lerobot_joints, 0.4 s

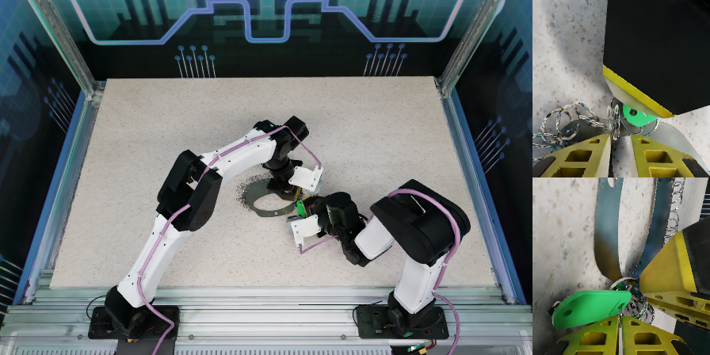R joints 33 104 18 55 1 -88, 307 -106 18, 71 46 -52, 46 25 85, 3. L joints -42 140 117 -59 22 69, 329 -72 26, -17 -34 -93, -92 39 2, 15. Camera -159 -2 953, 50 1 -86, 0 -100 -1
{"right_j1.pos": 33.4, "right_j2.pos": 103.9, "right_j3.pos": 17.6, "right_j4.pos": 55.2, "right_j5.pos": 0.6, "right_j6.pos": -88.3, "right_grip.pos": 3, "left_j1.pos": -41.9, "left_j2.pos": 140.5, "left_j3.pos": 116.7, "left_j4.pos": -59.2, "left_j5.pos": 22.0, "left_j6.pos": 68.6, "left_grip.pos": 16}

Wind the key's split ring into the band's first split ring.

{"right_j1.pos": 33.4, "right_j2.pos": 103.9, "right_j3.pos": 17.6, "right_j4.pos": 55.2, "right_j5.pos": 0.6, "right_j6.pos": -88.3, "right_grip.pos": 0, "left_j1.pos": -41.8, "left_j2.pos": 140.5, "left_j3.pos": 116.8, "left_j4.pos": -58.2, "left_j5.pos": 23.1, "left_j6.pos": 69.1, "left_grip.pos": 16}
